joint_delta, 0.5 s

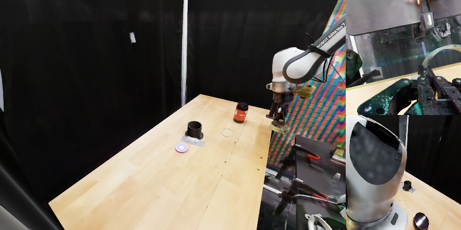R joints -34 -2 14 -155 -2 137 -10, 305 -127 104, -28 5 -96, 16 99 1, 4. Camera 365 680 498, 54 -67 -50, -78 -62 0

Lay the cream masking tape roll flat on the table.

R539606529613487475590496
